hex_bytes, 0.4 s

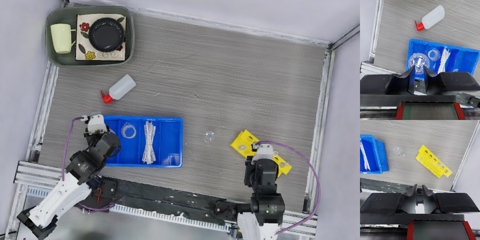R 252 1256 -15, 1 85 53, 100 0 -2, 16. L -267 1324 99, -10 78 62, 99 1 15, 22. Camera 1526, 1 99 12, 100 -1 0

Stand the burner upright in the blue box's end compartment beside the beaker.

800800800800800800D037F476A8188127FD7E4FFF
